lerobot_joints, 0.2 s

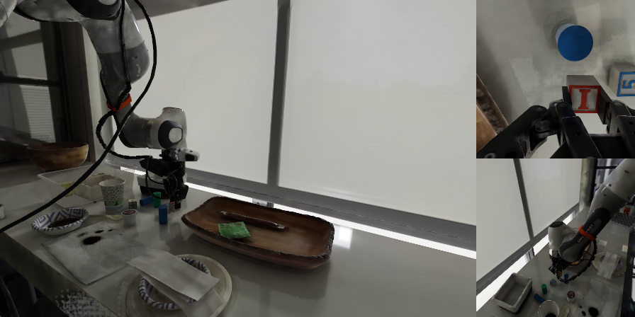R joints 10 32 2 -116 -3 149 27, 585 128 51, 0 1 -100, 24 97 1, 30. Camera 1 -468 407, 85 49 -21, 50 -86 3
{"j1.pos": 9.6, "j2.pos": 31.7, "j3.pos": 2.3, "j4.pos": -115.9, "j5.pos": -2.7, "j6.pos": 148.7, "j7.pos": 27.3, "grip.pos": 34}

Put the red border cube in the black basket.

{"j1.pos": 11.4, "j2.pos": 27.5, "j3.pos": 2.9, "j4.pos": -112.8, "j5.pos": -4.1, "j6.pos": 143.2, "j7.pos": 26.5, "grip.pos": 0}
